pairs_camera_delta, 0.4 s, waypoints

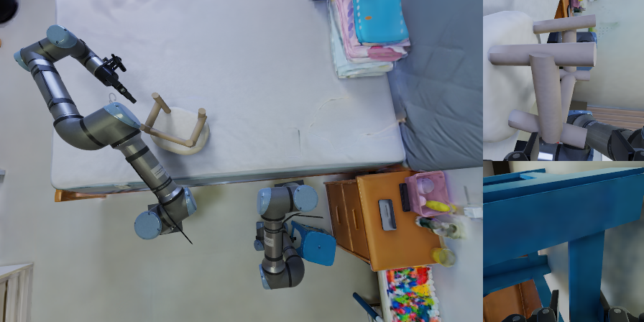R 390 581 1500, 90 0 44, -44 3 90, 37. L -500 -283 907, 72 69 12, 21 -4 -98, 71. Camera 1598, 4 -14 -99

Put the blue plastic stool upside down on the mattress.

R: position x=+6 y=+1 z=-17 rotation rx=-1.4 ry=+6.9 rz=-0.7 grip=-36 | L: position x=+0 y=+0 z=+0 grip=-1
